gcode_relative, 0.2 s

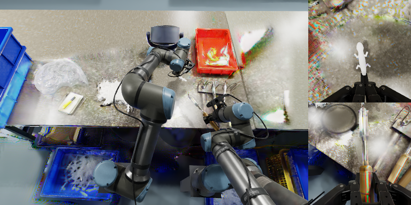R 334 -269 874, 32 21 -92, 56 -83 0, 29. L 697 -117 785, -1 0 -100, -75 66 0, 1. Camera -80 20 1813, 47 2 -88, 4 -100 -1

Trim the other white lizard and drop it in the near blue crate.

T1 G91 G1 X0.0 Y0.0 Z0.0 A0.0 B0.0 C0.0 S0.0
T2 G91 G1 X0.1 Y-0.1 Z0.4 A0.0 B0.0 C0.0 S0.1
